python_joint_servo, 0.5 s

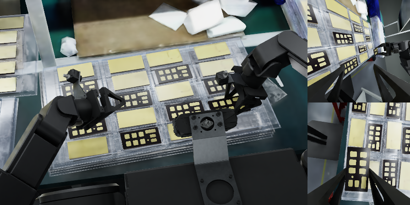R joints -59 38 67 -66 -43 71 39, 466 -188 82, -5 43 -90, 99 14 1, 54. L joints 28 -36 -36 97 94 18 -48, 467 126 129, 38 -76 -53, -17 -62 77, 70. Camera -355 150 1170, 62 -10 -78, -16 -99 0
right.servo_j([-1.027, 0.662, 1.164, -1.147, -0.742, 1.248, 0.684])
right.gripper.move(0.054)
left.servo_j([0.485, -0.630, -0.623, 1.693, 1.649, 0.310, -0.840])
left.gripper.move(0.070)

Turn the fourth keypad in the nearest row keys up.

right.servo_j([-0.969, 0.677, 1.134, -1.095, -0.514, 1.265, 0.477])
right.gripper.move(0.044)
left.servo_j([0.421, -0.707, -0.644, 1.857, 1.437, 0.442, -0.680])
